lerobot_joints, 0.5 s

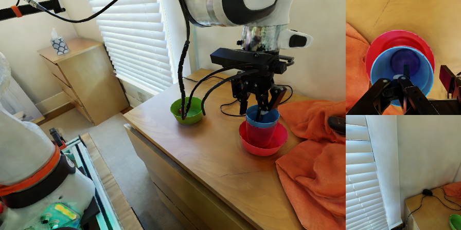R joints -12 17 -5 -125 -7 135 -9, 490 -172 85, -18 -7 -98, 5 100 -8, 49. Camera 135 -394 422, 38 70 -61, 79 -59 -18
{"j1.pos": -12.1, "j2.pos": 17.4, "j3.pos": -4.8, "j4.pos": -125.3, "j5.pos": -6.8, "j6.pos": 134.9, "j7.pos": -8.9, "grip.pos": 55}

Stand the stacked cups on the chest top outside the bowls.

{"j1.pos": -11.9, "j2.pos": 17.7, "j3.pos": -4.8, "j4.pos": -125.9, "j5.pos": -6.6, "j6.pos": 135.8, "j7.pos": -7.8, "grip.pos": 0}
